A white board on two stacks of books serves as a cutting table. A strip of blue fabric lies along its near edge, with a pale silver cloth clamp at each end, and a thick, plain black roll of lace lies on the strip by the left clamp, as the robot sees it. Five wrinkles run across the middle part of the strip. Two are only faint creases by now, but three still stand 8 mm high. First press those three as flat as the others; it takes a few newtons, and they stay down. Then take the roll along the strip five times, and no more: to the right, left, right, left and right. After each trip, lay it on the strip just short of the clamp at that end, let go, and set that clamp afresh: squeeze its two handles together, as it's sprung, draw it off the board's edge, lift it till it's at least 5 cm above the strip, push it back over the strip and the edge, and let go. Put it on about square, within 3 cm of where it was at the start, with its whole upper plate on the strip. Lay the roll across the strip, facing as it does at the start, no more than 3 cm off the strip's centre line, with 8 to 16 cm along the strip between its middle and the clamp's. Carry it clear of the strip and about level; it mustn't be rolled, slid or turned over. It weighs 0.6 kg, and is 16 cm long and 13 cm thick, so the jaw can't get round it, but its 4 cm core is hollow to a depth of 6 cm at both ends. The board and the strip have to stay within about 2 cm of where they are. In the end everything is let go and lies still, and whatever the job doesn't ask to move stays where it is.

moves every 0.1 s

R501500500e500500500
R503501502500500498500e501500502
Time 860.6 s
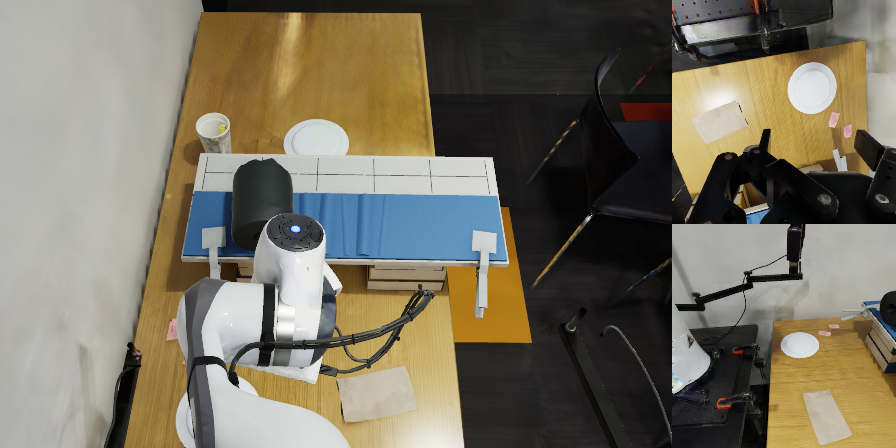C556 R467743348483598494403484519088e493644238

R507503504501500497500e502499504
R513505507501499494500e504498507
R518507511502499492500e506498511
R521509515502499490500e508497515
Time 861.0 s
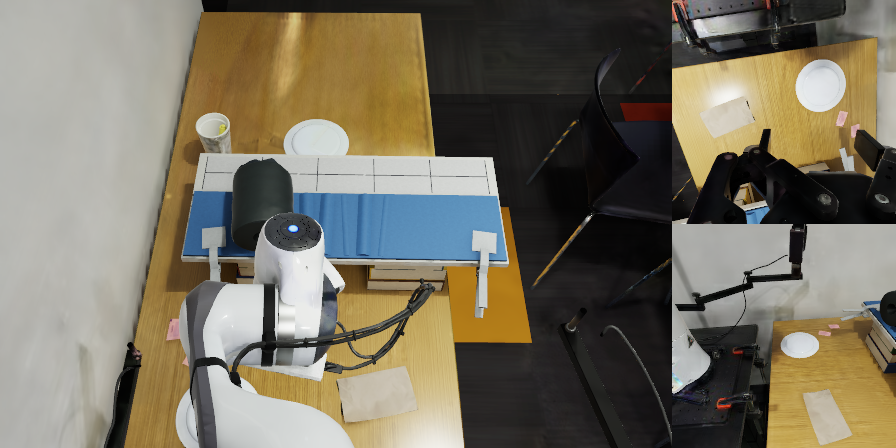C556 R471745350488599495402489517088e493643239

R524510519503499488500e509496519
R526510523503499486500e510496522
R528510527504498485500e509496525
R529510531505497484500e509496528
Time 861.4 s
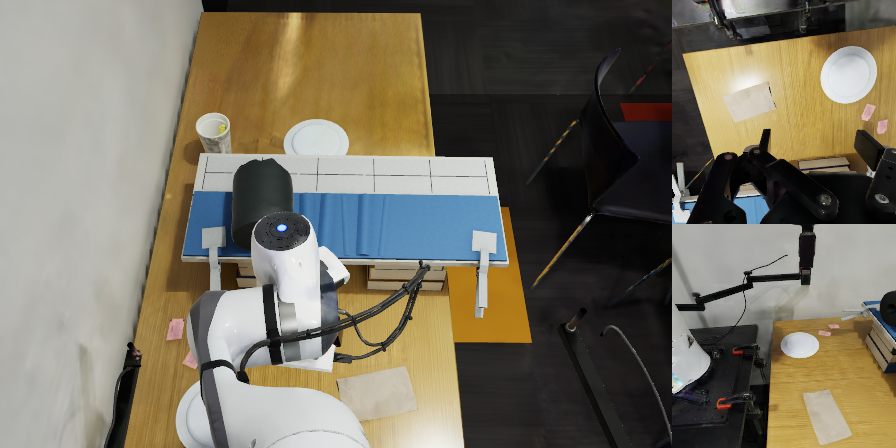C556 R480748355503600498401503514088e496643244

R530510535506496483500e508496531
R530510538507495482500e506497533
R529510541508494482500e504497534
R528510543509493481500e502498536
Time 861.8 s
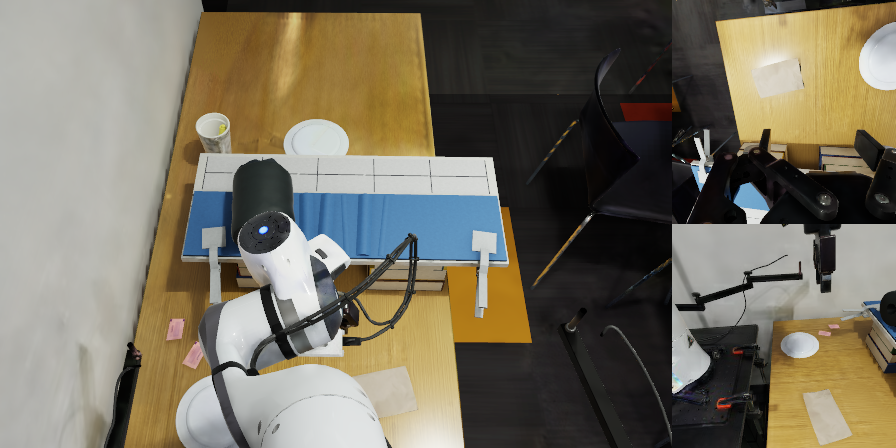C556 R490751365521598506402520508088e498642251

R526509546509492481500e500499537
R523509548510490481500e498500538
R519508550511488481500e496501539
R515508550511487481500e493501538
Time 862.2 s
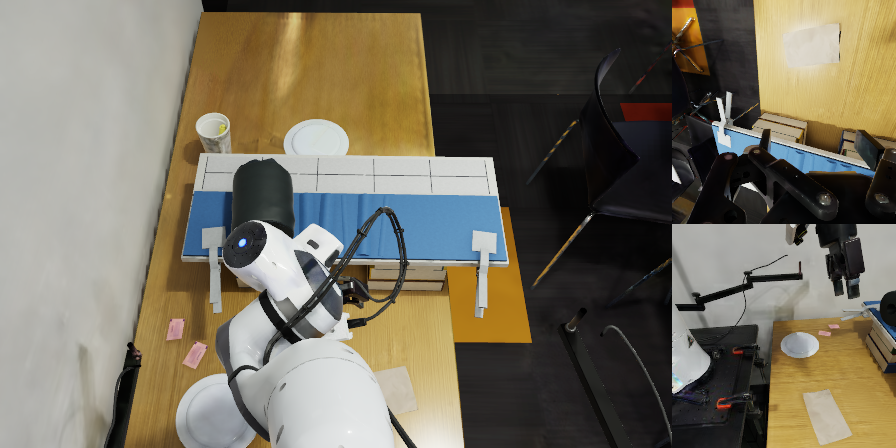C556 R497754377538590520408539500088e498642261

R511508550511485481500e490502538
R506507549511483482500e487503537
R502507548511482482500e485504535
R498507546510481483500e483505534
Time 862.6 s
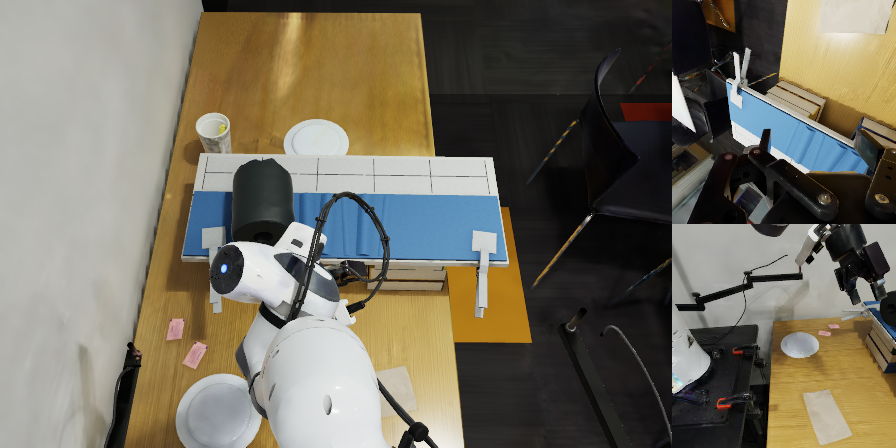C556 R500757390549579537418556489088e495642270

R494508544509480484500e481506532
R491508541508478485500e479506530
R488509538507478486500e478507528
R487509533506477487500e477507526
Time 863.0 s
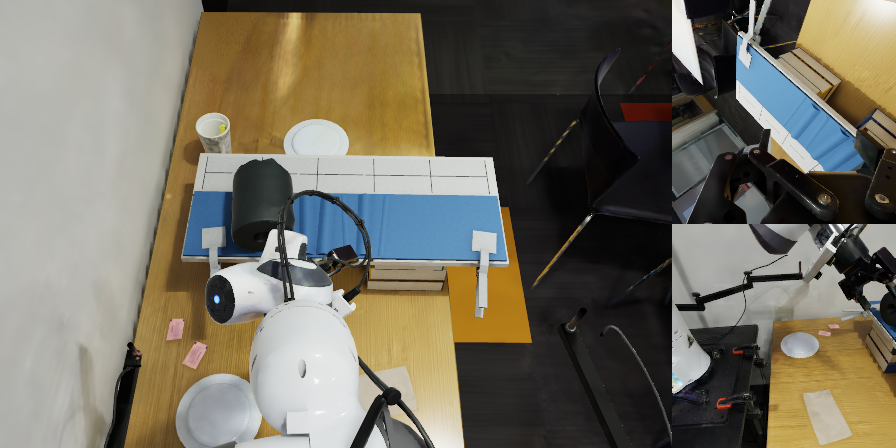C556 R497759400550567554432570476088e490644277

R486510529505478487500e476508523
R485509525504478487500e474508520
R484509522502478488500e473508518
R485508519501479489500e473508516
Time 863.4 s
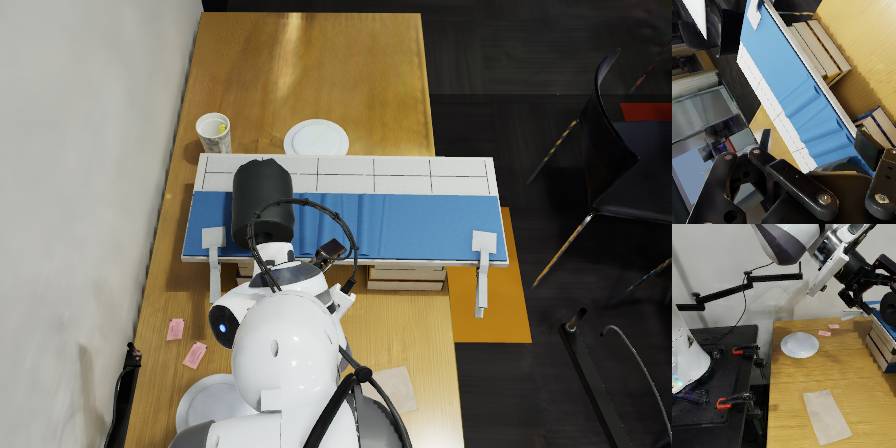C556 R493763405544559567449578464088e484645282

R488508516500481489500e474508514
R490507514500482490500e475508512
R491506511499483490500e476507510
R492505509499485491500e478507508
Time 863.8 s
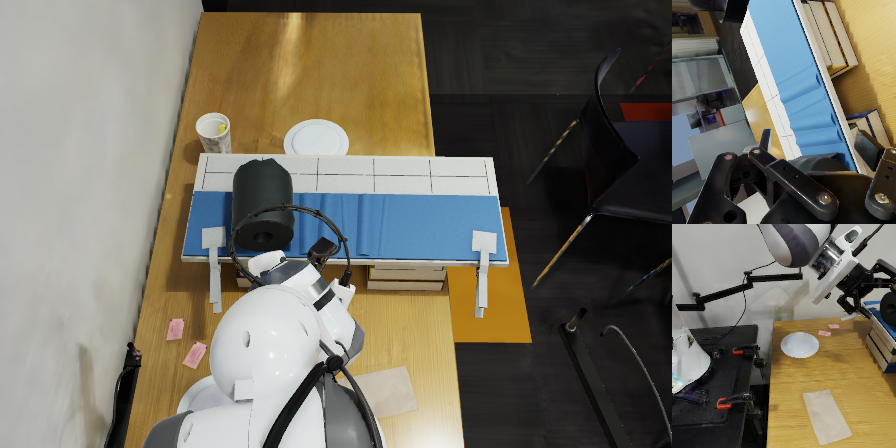C556 R490766407537556574466583455088e478647285

R494504508499487492500e480506506
R495502507499489494500e482506505
R496501506499491495500e484505504
R497500505499493496500e487504503
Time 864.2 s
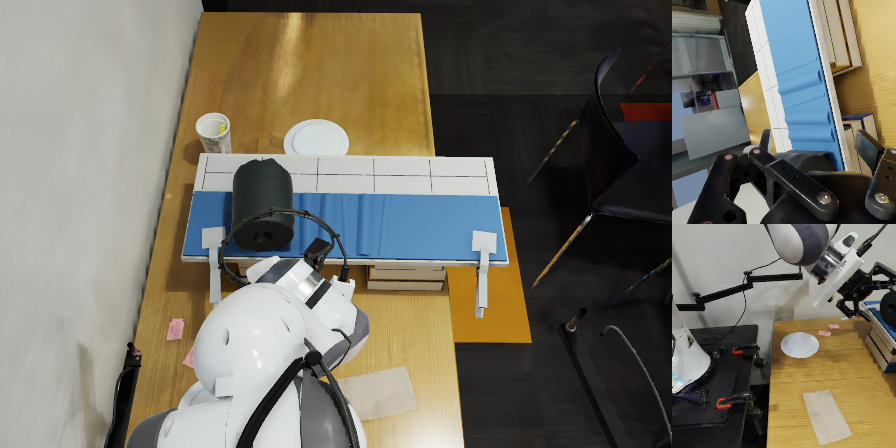C556 R489767408533554577477584451088e474648286

R497499505499495498500e490503502
R497498504500497499500e493502502
R498497504
R498497504
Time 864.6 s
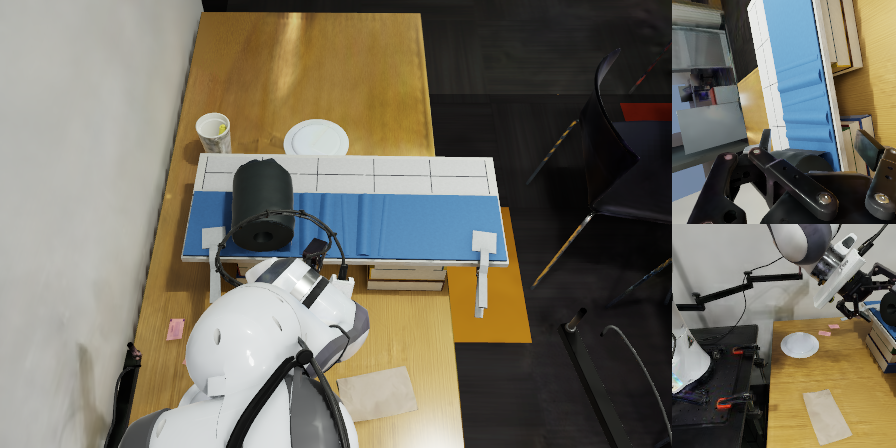C556 R489768408532554578480584449088e473649287

R499497504
R499497504
R499498502
hold
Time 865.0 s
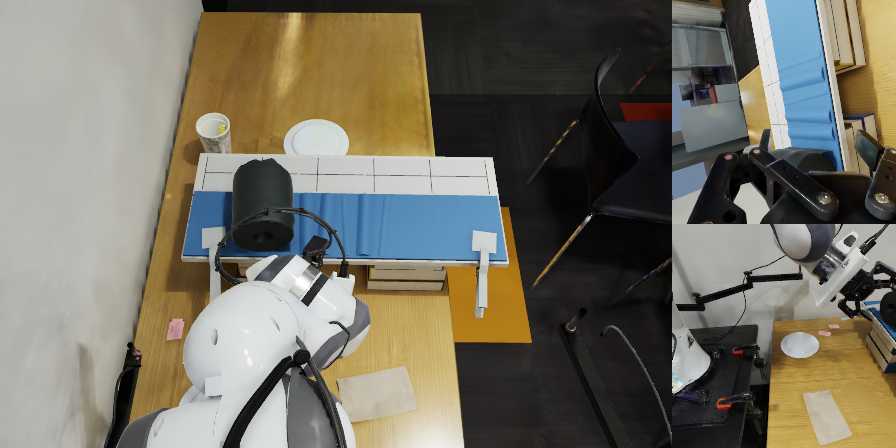C556 R489767409531554578480584450088e472649287

hold
hold
hold
hold
R509508514498500501460
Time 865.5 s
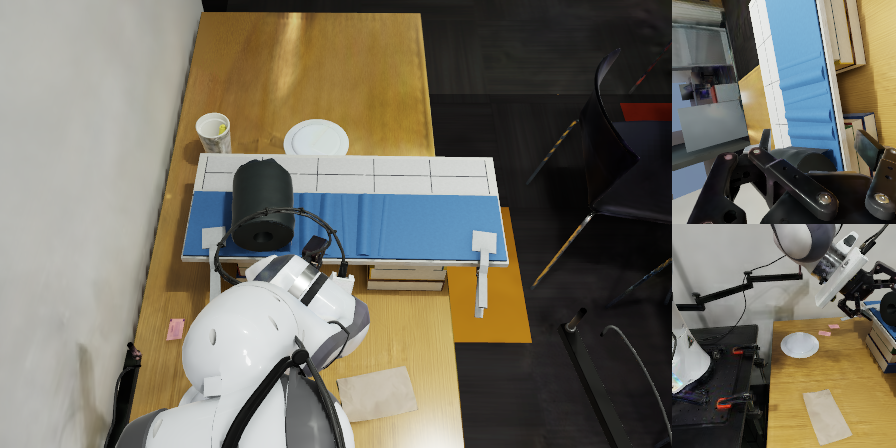C556 R489767409531554578480584450087e472650288

R518515528497501501460
R530525548496502501460
R537535561495502501460
R538545568494502501460
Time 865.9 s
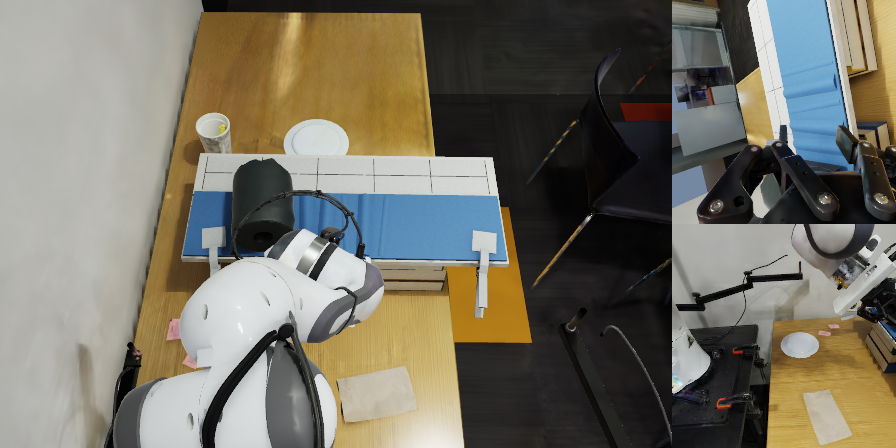C556 R497770421531556577479583448052e468657299

R538552571493502502460
R535557571493502503460
R533560571493502503463
R525560559494501503472
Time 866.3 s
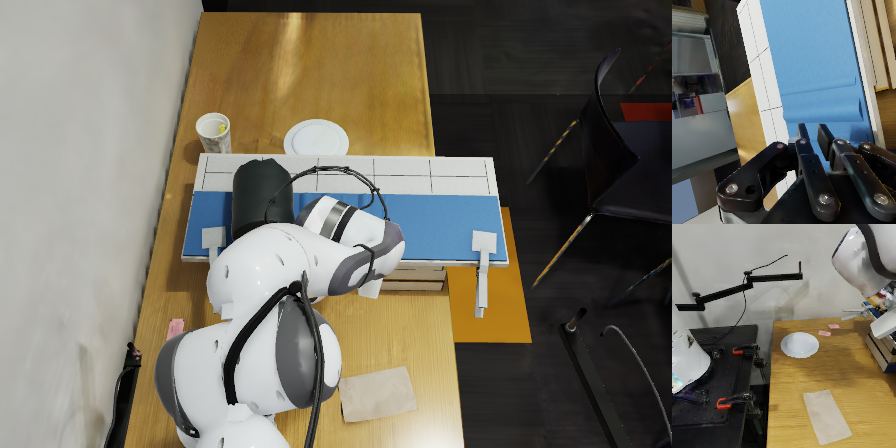C556 R510783439533561572477579443014e470673318

R517559548495501504482
R506549532497501504491
R499538521499500504500
R496527513500500503500
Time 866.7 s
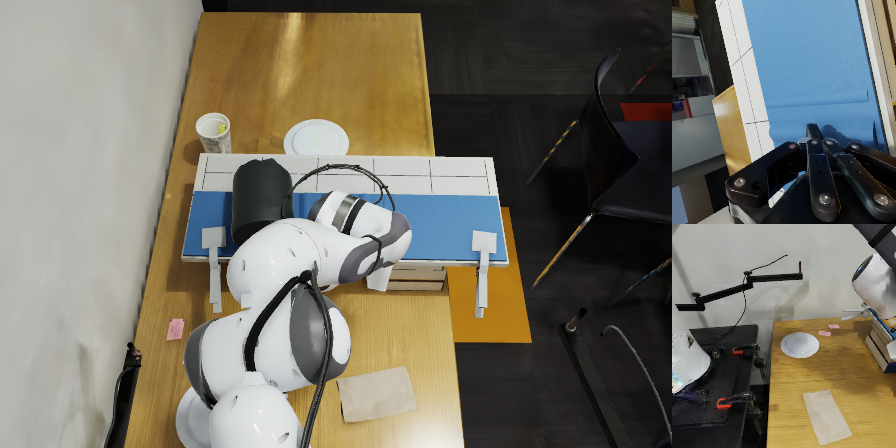C556 R514796446533564570476577441000e473686328

R495519509501500503500
R498514507501501503500
R499512506501501503500
R500512505501501503500
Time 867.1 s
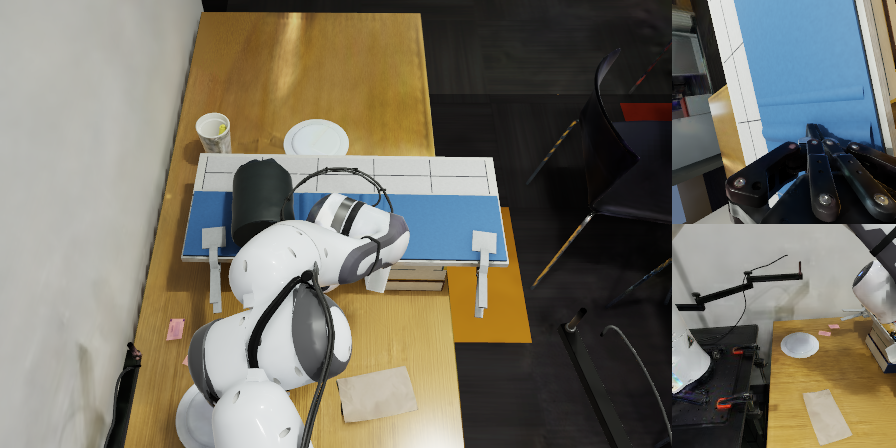C556 R513800447532565569476576440000e474689330

R500513505501501503500
R500513505
R500513505
R500512505
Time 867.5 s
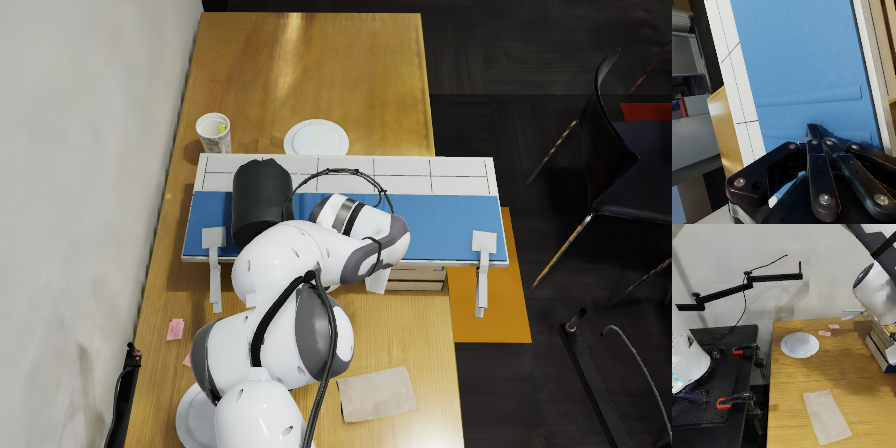C556 R513801447532565569475576440000e474690330

R500511505
R500511505
R500511505
R500511505
R500511504
R500511504
R500511503
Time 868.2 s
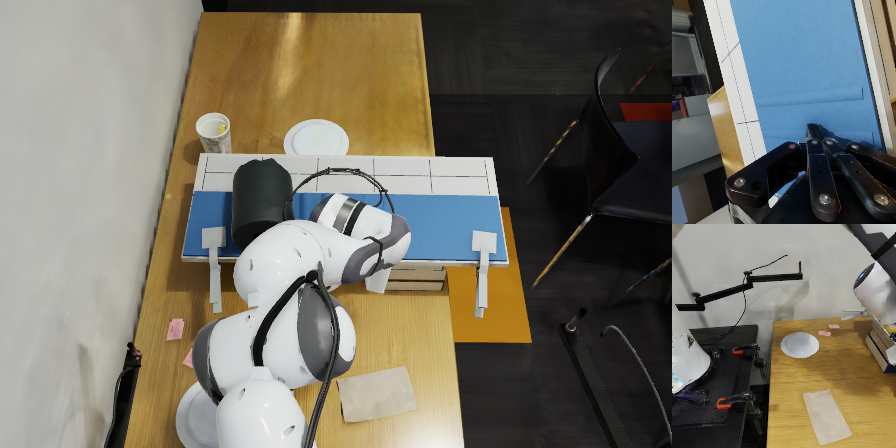C556 R513801448531565569475576440000e475690330

R500511503
R499511503
R500511503
R500511503
R500511503
R500495503
R499479503
R484477497504498500500
R469476489507496498500
R455480480509494497500
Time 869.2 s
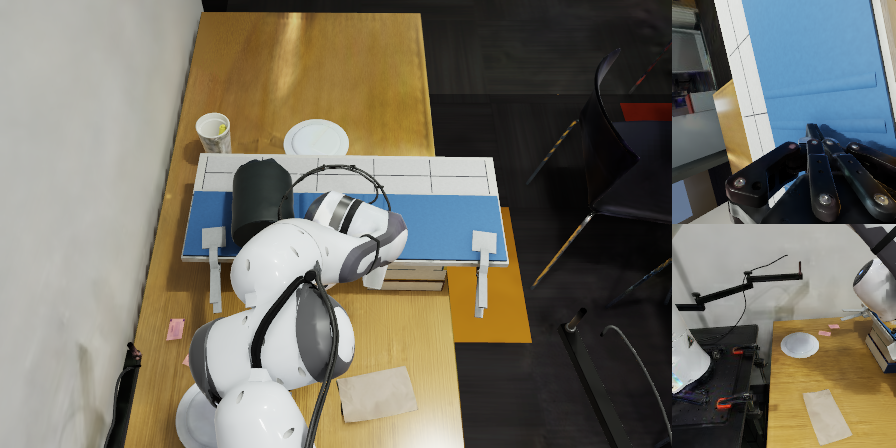C556 R509798449530562572477579442000e473688329

R446486471511493497500
R443489466511493497500
R446490463511493497500
R464494469508495498500
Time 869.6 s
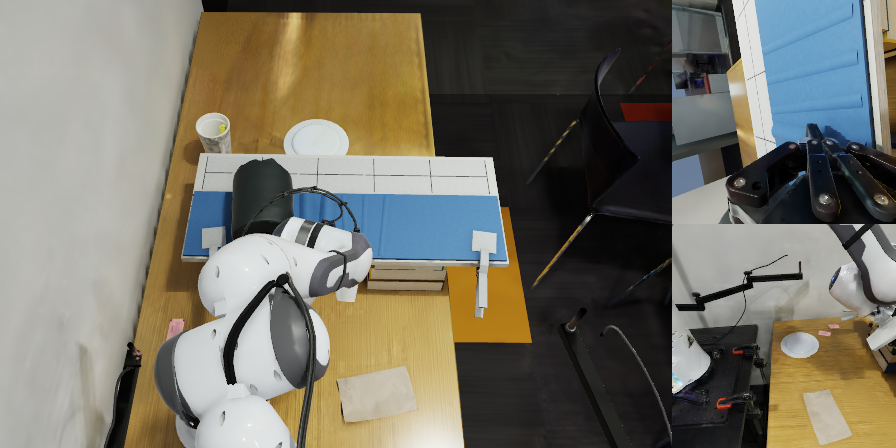C556 R492798444526553581485585449000e466682323

R482499475505498499500
R497502482
R504504488e510490498
R504504490e511492499
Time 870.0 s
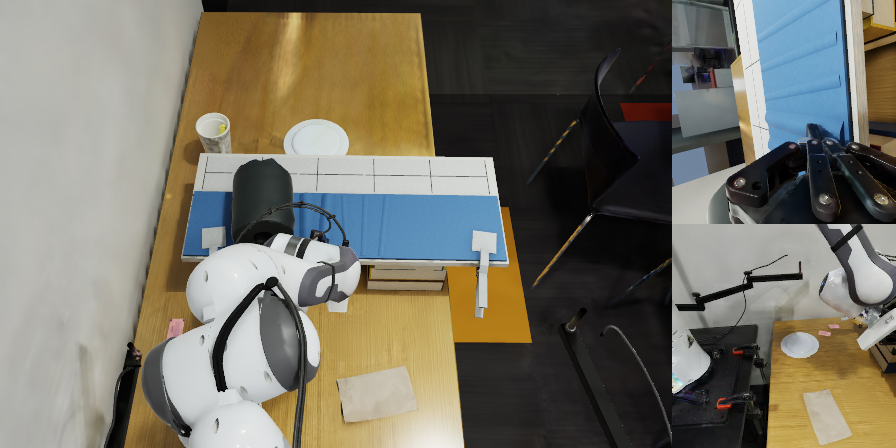C556 R488800442525550583486586452000e464680322

R504507490
R504507491
R504508491
R504509491
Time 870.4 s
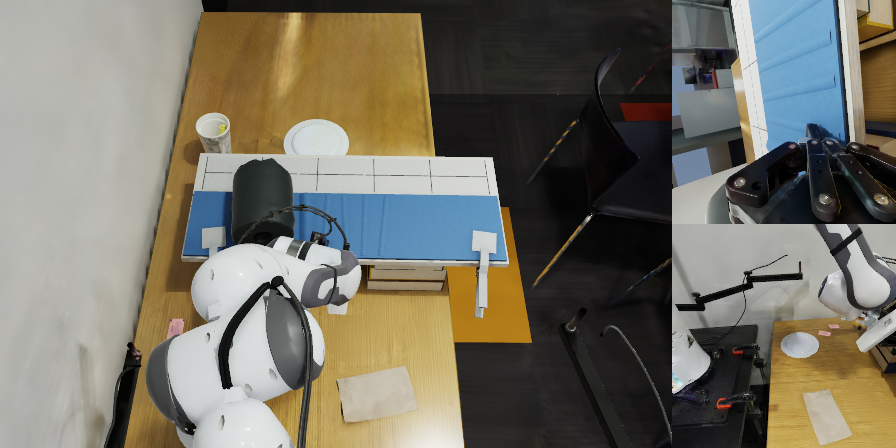C556 R488801442525550583485587452000e465681322

R504510491
R504512491
R504513491
R504514491
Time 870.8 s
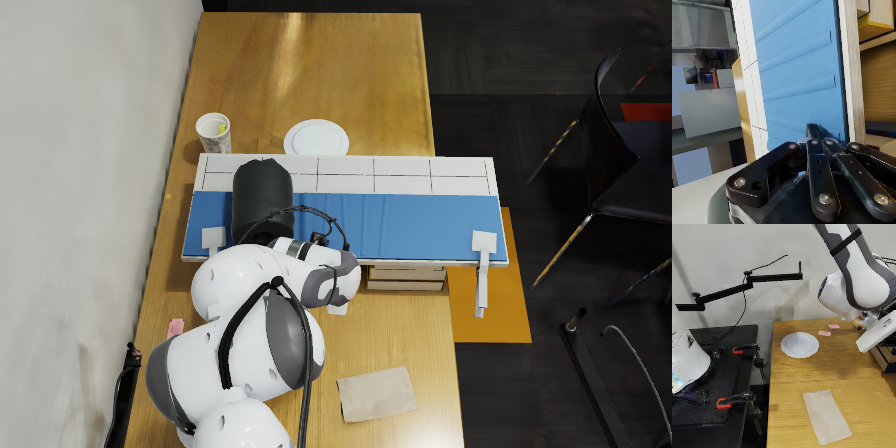C556 R488801442525549583485587453000e465681322

R504514491
R504497491
R504479491
R485477490501496499500
R467475490502492499500
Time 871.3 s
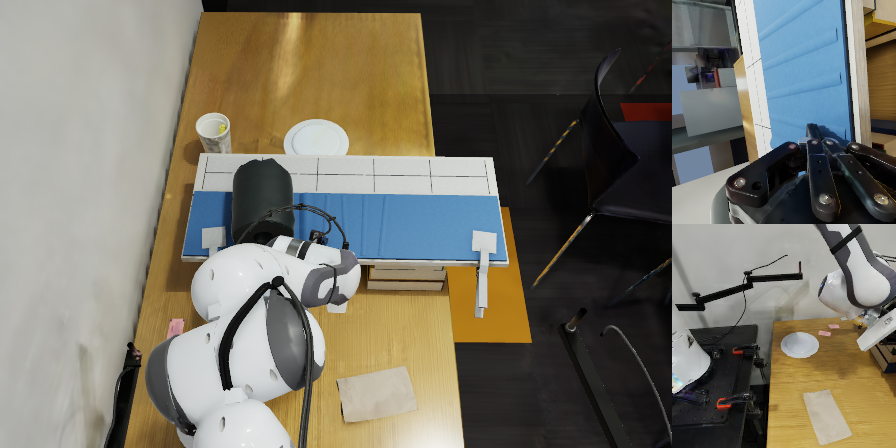C556 R487799442524549584486587453000e465680322

R469485488502493498500
R478496487502495498500
R491504488501498498500e505493497
R499508489e508496500
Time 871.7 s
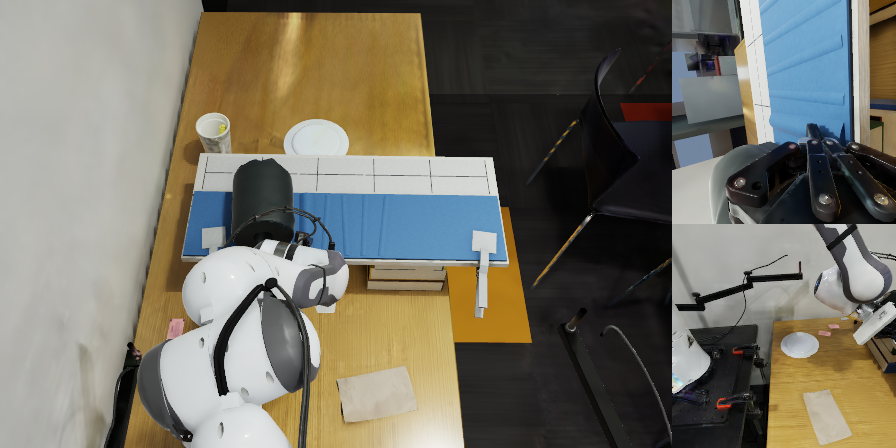C556 R479799441519548586488588454000e464678320

R503509492
R505508494
R505509494
R505510494
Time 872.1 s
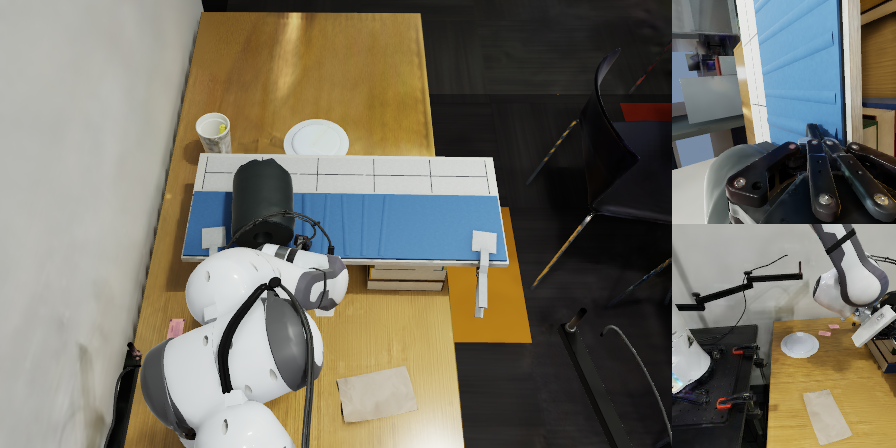C556 R479800440519547586488588454000e464679321

R505511494
R505511494
R505512494
R505513494
R505514494
R505514494
R505498494
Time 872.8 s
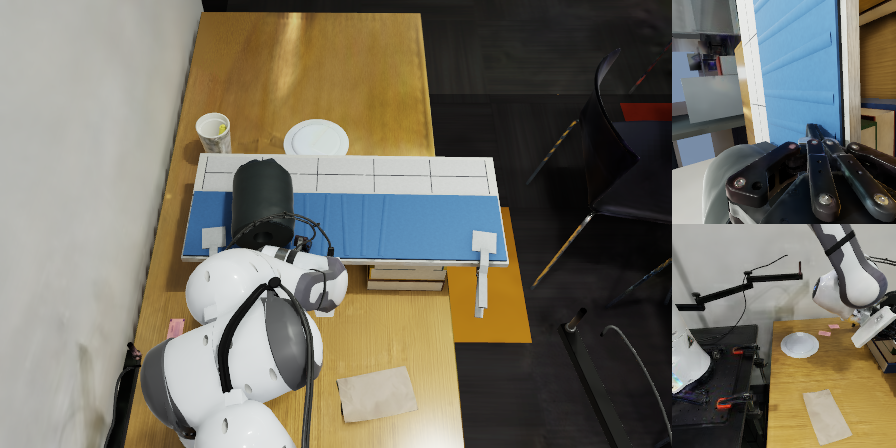C556 R479801441519547586488588455000e464678320

R505482494
R504472479
R504461464
R498456441507497497500
R491455423515493496500
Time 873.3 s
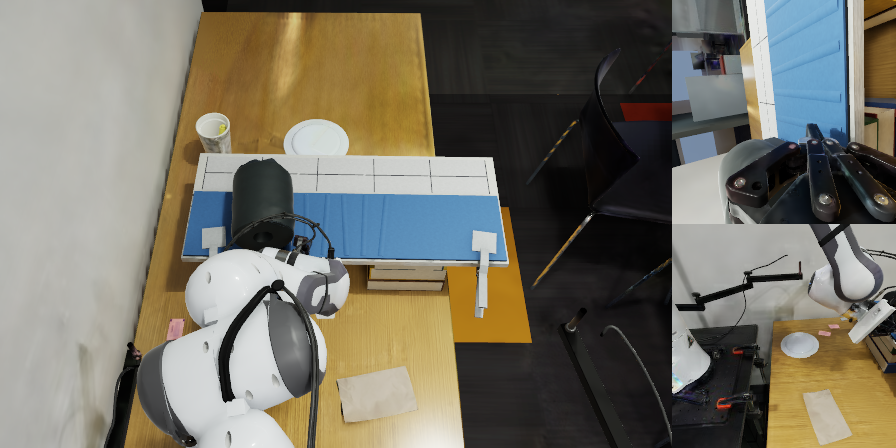C556 R479794436519543588490590458000e465673316

R472455421522491496540
R455457424525490497540
R441459453527489497540
R435461481527489497540
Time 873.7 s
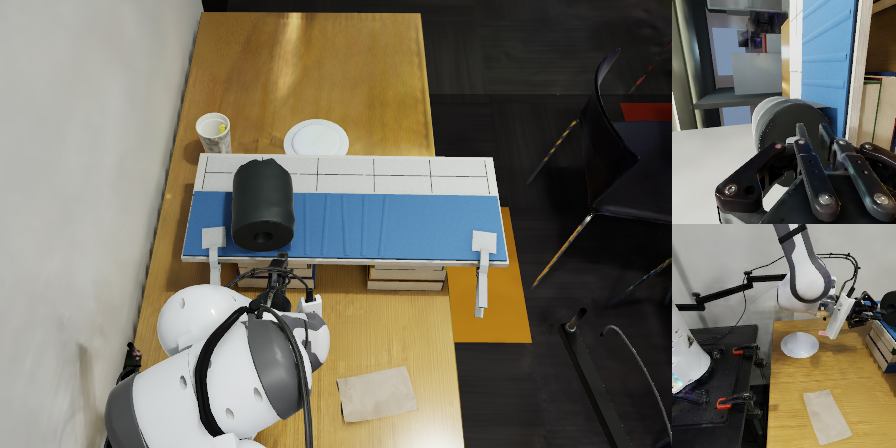C556 R464783421508519598498598481026e461665306

R455470503523492498540
R476481516518495498540
R495491514511499498540
R503497509506501499531
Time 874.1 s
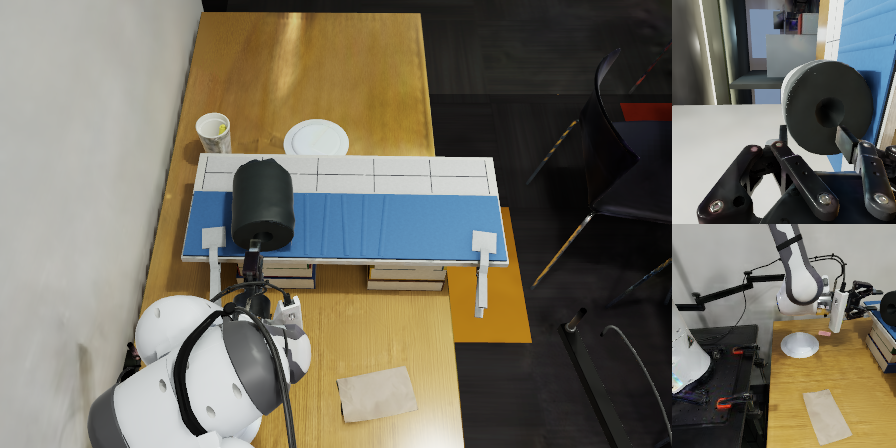C556 R454778424502502600500600498061e456668306

R504498504503501499522
R505497501502501500513
R506496499501502500505
R507496498
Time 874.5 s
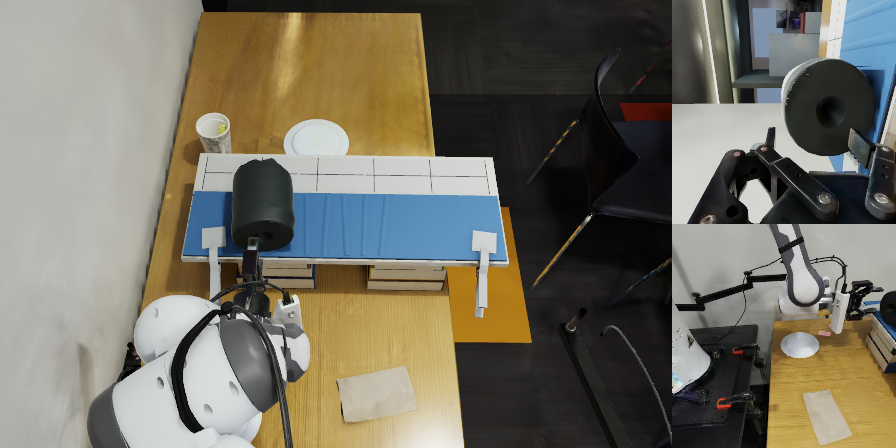C556 R453778425501501600500600499079e455669307

R507496498
R506497498
R505497497
R503498497
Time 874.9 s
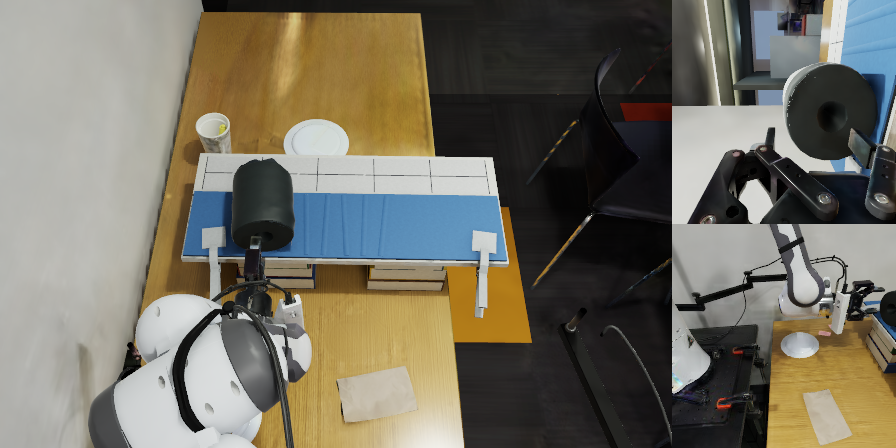C556 R455778425502500600500600500080e455669308

R501498497
R501498497
R500498497
R499498497
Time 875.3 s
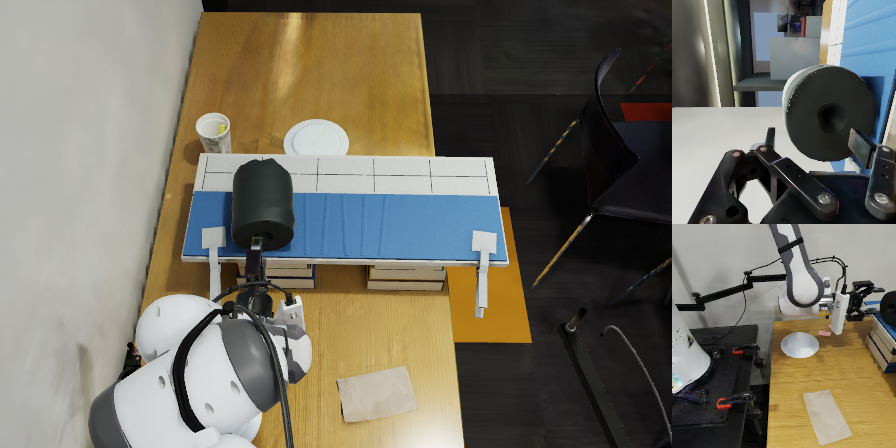C556 R455778425503500600499600500080e456669308

R499498498
R498498498
R498499499
hold
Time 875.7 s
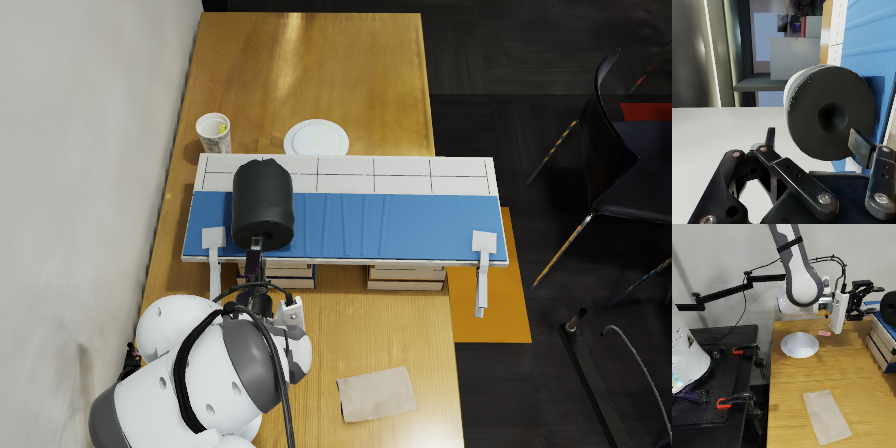C556 R455777424503500600499600500080e456669307

hold
hold
hold
hold
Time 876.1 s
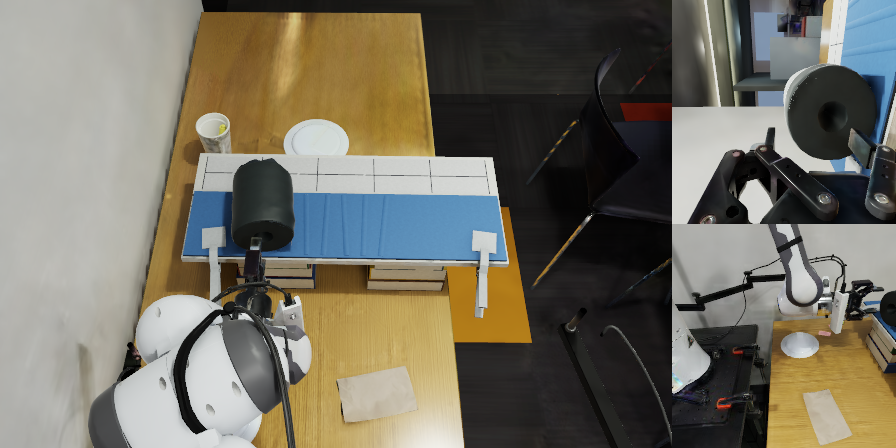C556 R455777424503500600500600500080e456669307

hold
R497501509500501500500
R494502518500503500500
R494503526
R495505532
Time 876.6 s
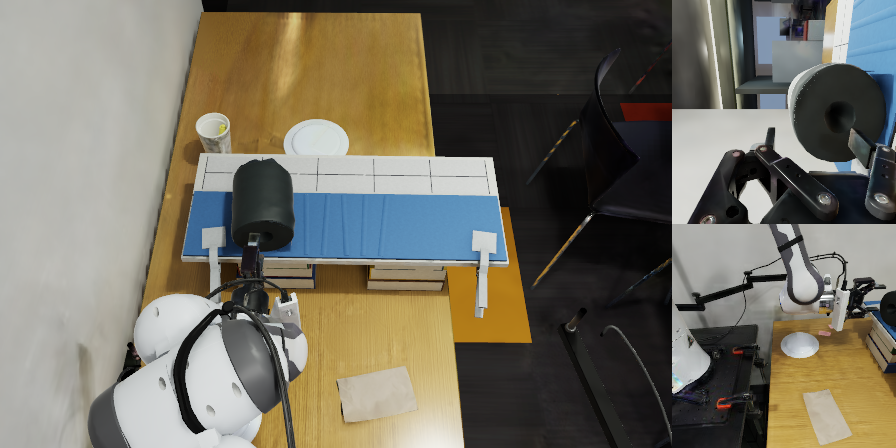C556 R454775427505499600500600501080e456669307

R498509534
R502511535e489522514
R502513533e488522513
R501512531
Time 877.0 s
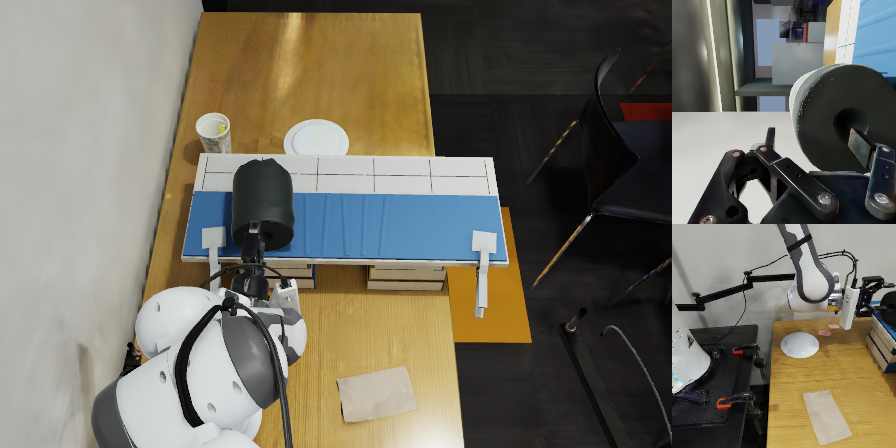C556 R454775434506499600500600501080e455671309

R499512529
R498511528
R499511527
R500511527
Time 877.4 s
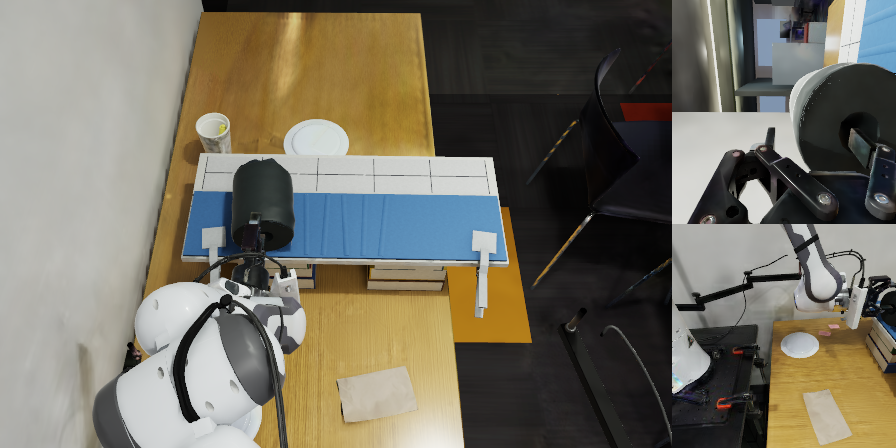C556 R454775439506499600501600501080e454674311

R501511526e488521509
R502511525e487521509
R500511521499499501460
R497510516499498501460
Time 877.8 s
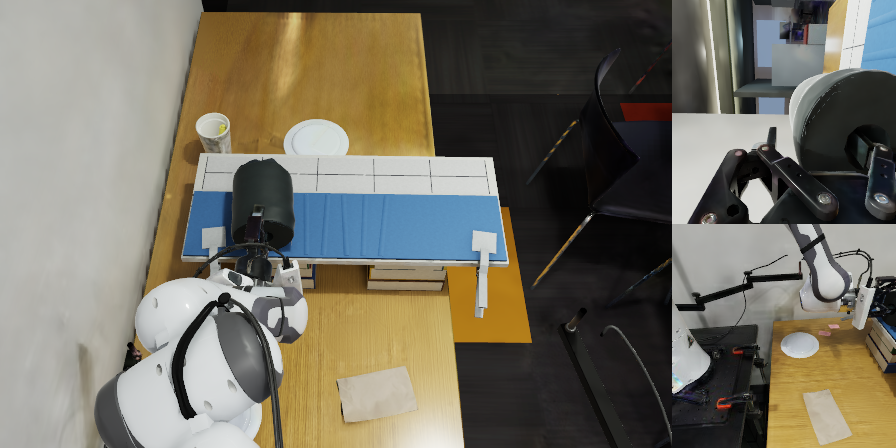C556 R455775443507499600502600500072e453676313

R496510511499498502460
R496509508499498502460
R497507506499499502460
R498502505500499502460e486509497
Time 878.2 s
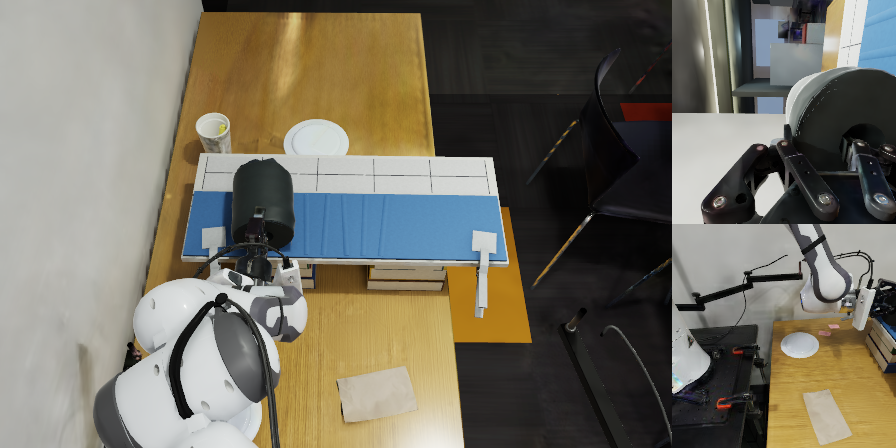C556 R455777444507500600501600500049e452677313

R499495505500499502460e487504494
R499488504500499501460
R499479504
R499470504
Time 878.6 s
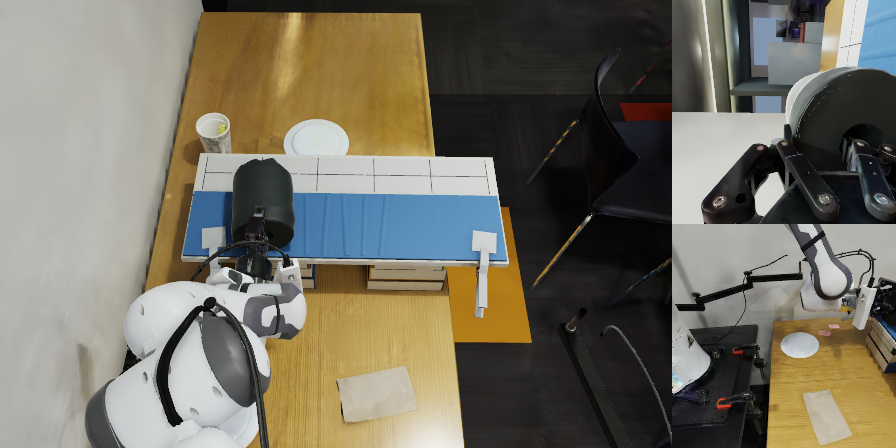C556 R455776444506502600502600498048e450677311

R513463504
R526457503502500502490
R547458501503502502490e514476488
R562461499502503502490e516477490
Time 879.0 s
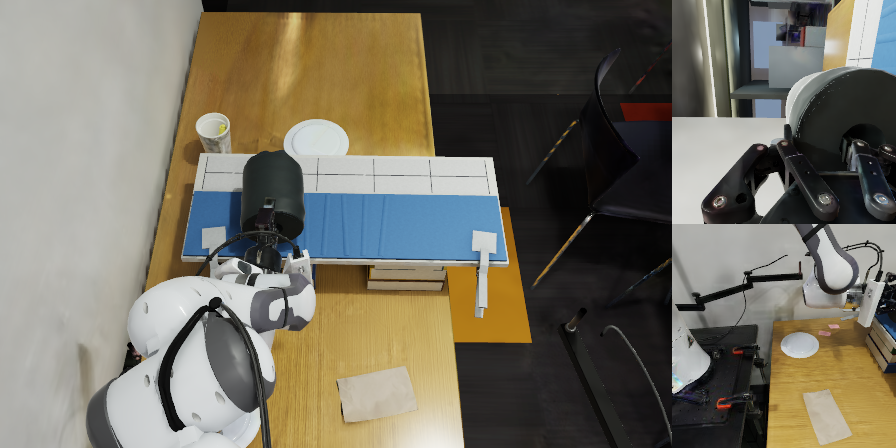C556 R464770445508502600502600498048e452674310

R569468496502504502490
R570473496502504502490
R569477496502504502490
R569479497502503502490
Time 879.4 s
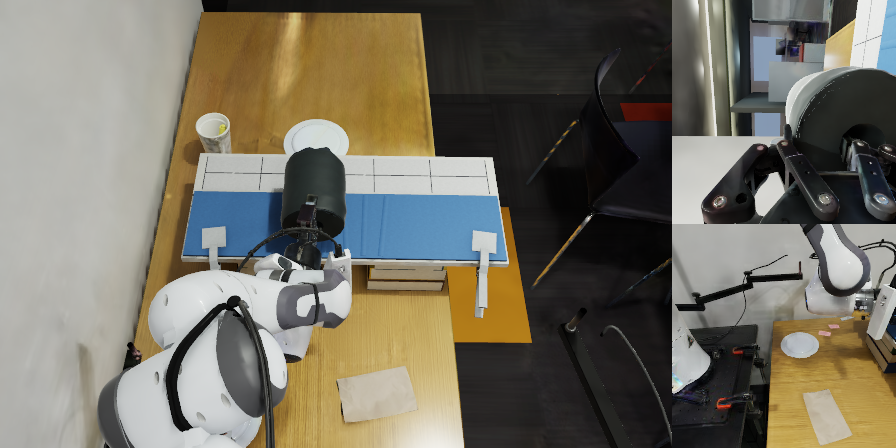C556 R486766444515503599502600497048e456672310

R570480499503503502490e514495504
R571480499503504502490e511499506
R571483501504504502490
R569488503504503502490
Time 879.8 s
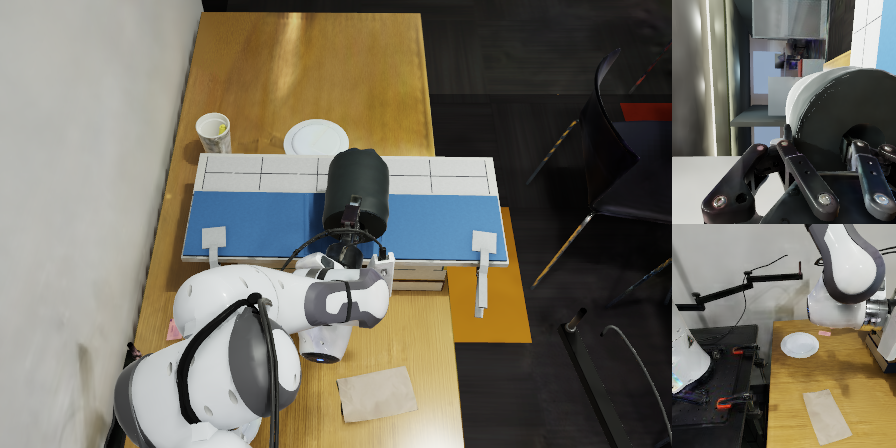C556 R508765442521503598501600497048e459672313

R569494504503502501490
R571496506504502501490e487535521
R569500508504500500490
R565505511504498499490
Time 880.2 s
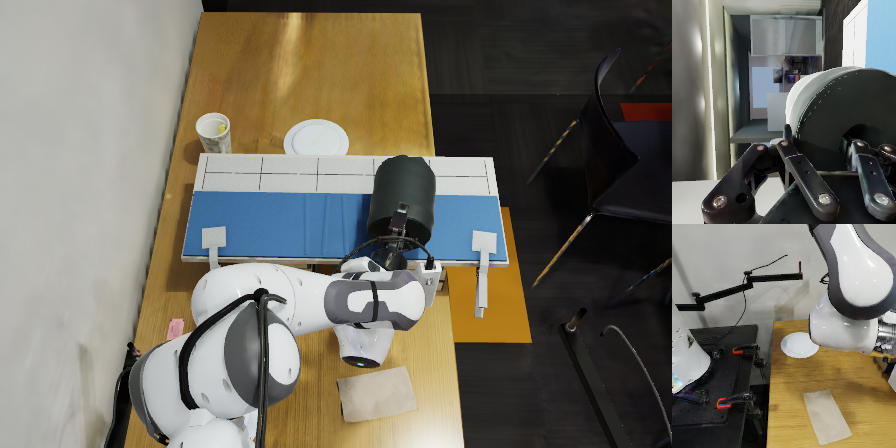C556 R533767438529504596499600497048e458679318

R545507515504495498490e467576525
R527509518504493498490e474570521
R508503519504493498490
R498495519504494499490
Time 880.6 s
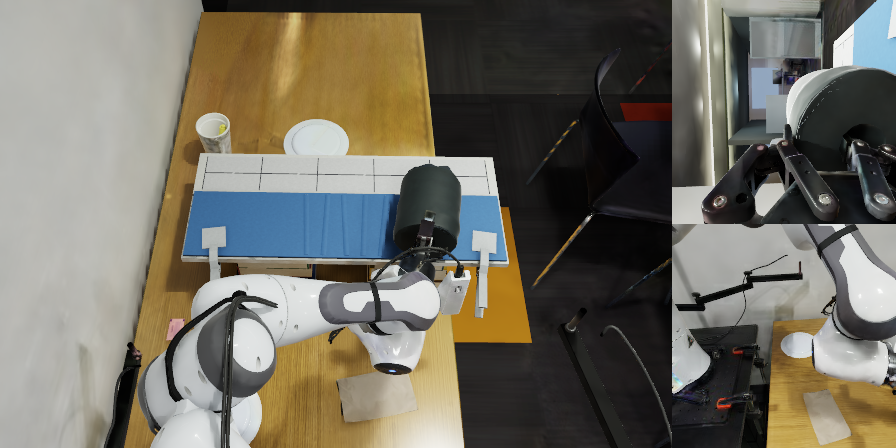C556 R544774439527504596500600496048e453695324

R494487517504495499490
R495480515505497500490
R497480513504497500490
R499481511504498500490
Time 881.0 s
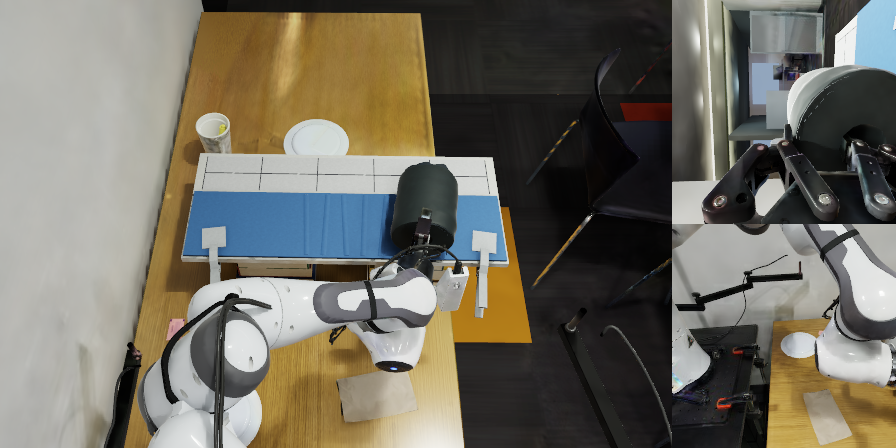C556 R543773441525503597500600497048e451698324

R500484508504498500490
R500490505
R499497502
hold
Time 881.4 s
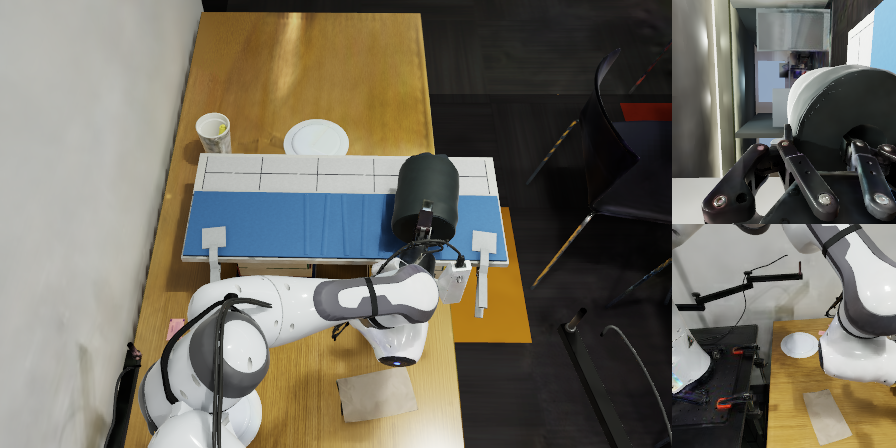C556 R543770443524500597500600500047e451698324

R499502500
hold
hold
hold
